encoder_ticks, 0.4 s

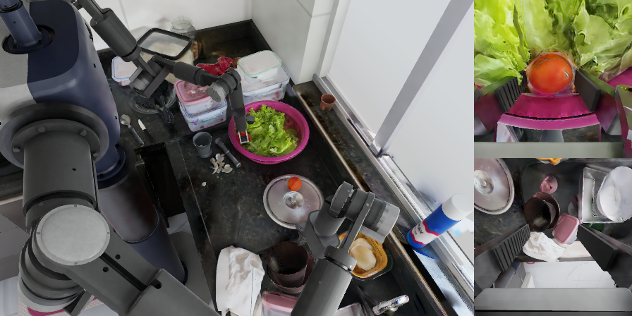R joints -33 42 41 -97 70 107 39, 453 -416 218, 0 0 -100, -2 -100 0, 73. L joints -113 -96 146 -87 -10 100 -49, 479 138 47, 12 0 -99, -16 -99 -1, 62. Camera 185 -616 1068, 19 54 -82, 94 -33 0
1669,2524,2516,940,2840,3262,2496,73,766,960,3712,1059,1934,3185,1494,62

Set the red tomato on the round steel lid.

1670,2529,2515,940,2838,3266,2501,75,730,955,3700,989,1904,3276,1494,60
